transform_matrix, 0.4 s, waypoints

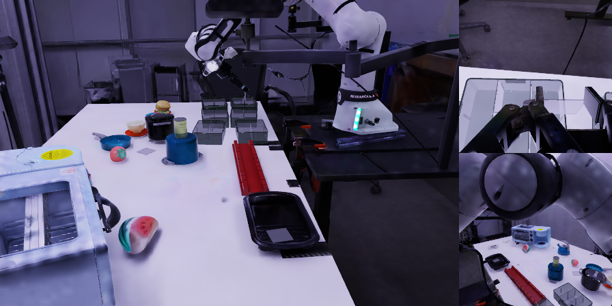R 345 -479 120, -74 -5 -67, -9 100 2, 49. Camera 500 1313 534, -4 -92 -38, -100 5 0
matrix: -0.662 -0.091 -0.744 0.345 -0.078 0.996 -0.053 -0.479 0.746 0.023 -0.666 0.120; gripper: 0.049

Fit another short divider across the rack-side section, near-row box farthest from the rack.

matrix: -0.640 -0.100 -0.762 0.343 -0.065 0.995 -0.077 -0.492 0.766 0.000 -0.643 0.112; gripper: 0.035
